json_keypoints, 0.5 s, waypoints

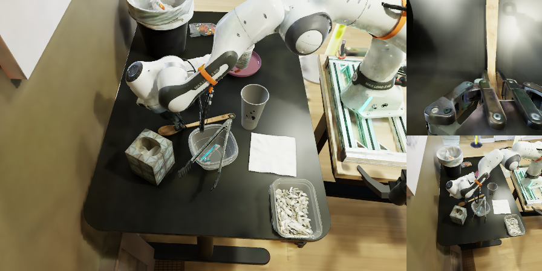R 650 144 17, -36 -18 -91, -43 90 0, 20. Camera 493 859 964, 6 -58 -81, -99 -12 1
{"arm": {"points": [693.8, 164.9, 126.8, 658.6, 125.7, 17.2, 641.6, 161.6, 17.0]}}

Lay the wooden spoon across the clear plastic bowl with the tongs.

{"arm": {"points": [653.0, 199.3, 226.8, 637.8, 152.2, 117.0, 620.3, 162.3, 117.0]}}
